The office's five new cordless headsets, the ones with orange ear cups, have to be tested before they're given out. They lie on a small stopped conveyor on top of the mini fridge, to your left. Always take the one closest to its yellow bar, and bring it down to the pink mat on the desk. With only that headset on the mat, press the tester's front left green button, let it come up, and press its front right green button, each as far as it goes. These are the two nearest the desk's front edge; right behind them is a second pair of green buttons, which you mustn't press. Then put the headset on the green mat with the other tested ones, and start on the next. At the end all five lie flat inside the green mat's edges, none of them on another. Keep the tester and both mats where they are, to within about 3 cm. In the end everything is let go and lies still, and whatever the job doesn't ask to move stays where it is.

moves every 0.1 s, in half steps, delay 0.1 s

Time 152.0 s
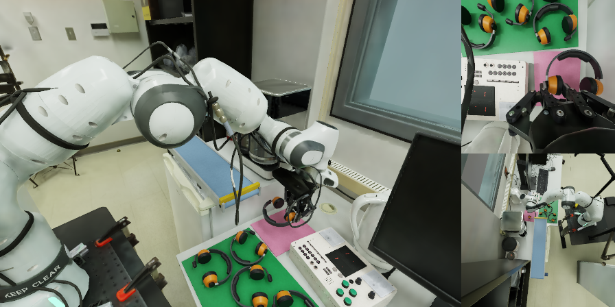C529 R554653397483598492454499589035e469534356

R523586516502494494490
R525572514502494494490
R521566511502494494490
R519550512502494494490
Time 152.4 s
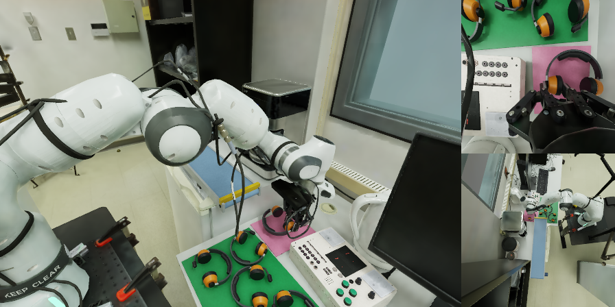C529 R555663398483598492454499589035e470542357

R519536512502494494490
R517524511502494494490
R517516511502494494490
R513514510502494494524
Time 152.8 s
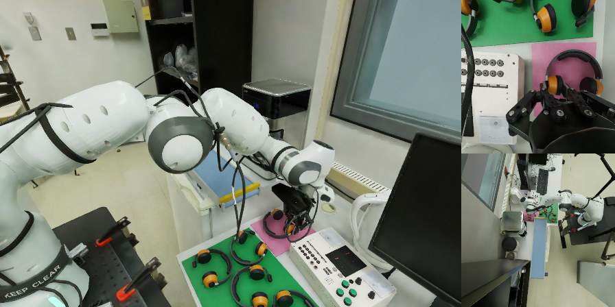C529 R556665398484598493454499589035e471545357

R511514509501494496524
R508510506501494496524
R505502504500496497517
R503476500500498497508
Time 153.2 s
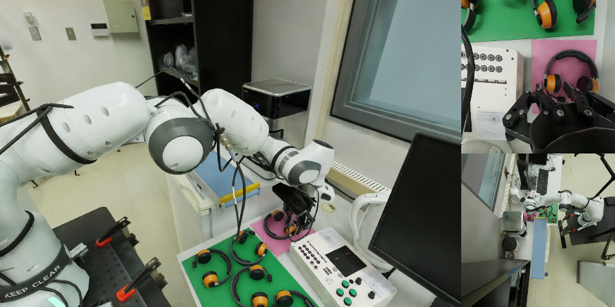C529 R556665400485599493452499588059e470545357

R501450496
R496406489
R487370480
R472380431498502499500
